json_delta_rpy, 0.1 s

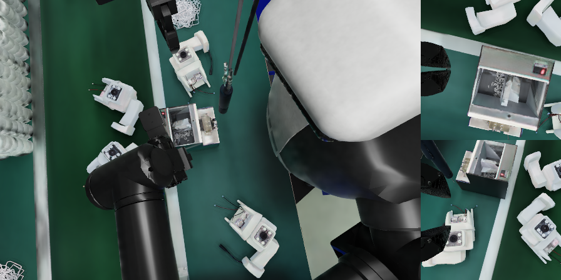R 295 -292 264, 0 24 -97, 26 -94 -23, 45. L 324 22 160, -1 -9 -100, -97 -24 3, 2. Camera 245 91 894, -3 -16 -99, -99 15 0

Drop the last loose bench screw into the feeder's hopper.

{"left": {"position": {"x": -3.2, "y": -11.7, "z": 6.6}, "rotation": {"roll": -0.1, "pitch": -0.1, "yaw": 0.0}, "grip": 0.00}}
